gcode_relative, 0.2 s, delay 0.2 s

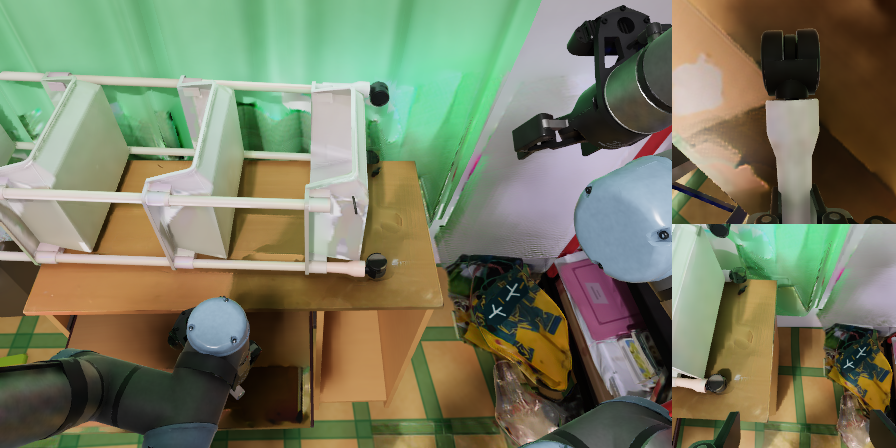R 376 -360 412, 46 0 -89, 1 -100 1, 88. L 242 117 -20, 10 9 -99, 67 -74 0, 21. Camera -56 -12 847, 60 -9 -80, -9 -100 4

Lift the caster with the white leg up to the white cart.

T1 G91 G1 X-1.2 Y9.4 Z-2.8 A-1.5 B-0.8 C2.0 S87.6
T2 G91 G1 X3.0 Y-2.8 Z22.9 A-0.1 B0.2 C-17.6 S0.0
